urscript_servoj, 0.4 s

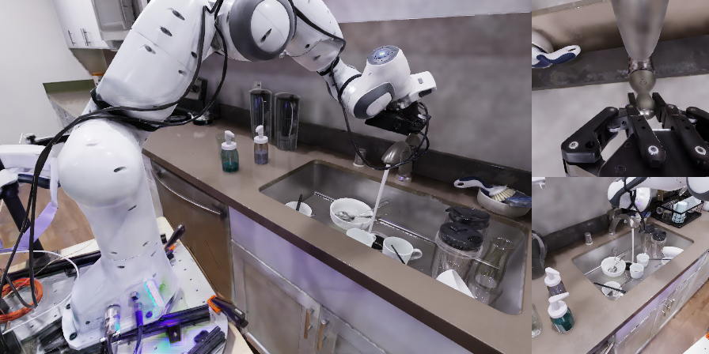R joints -10 39 4 -87 18 173 -21, 869 -113 211, 73 -2 -68, 4 100 2, 27. Camera -22 -492 468, 53 71 -46, 80 -60 -1
servoj([-0.1725, 0.6731, 0.0735, -1.5191, 0.3085, 3.0228, -0.3590])
rq_move(176)

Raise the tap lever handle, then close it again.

servoj([-0.1459, 0.6565, 0.0256, -1.5420, 0.2837, 2.9551, -0.3397])
rq_move(255)
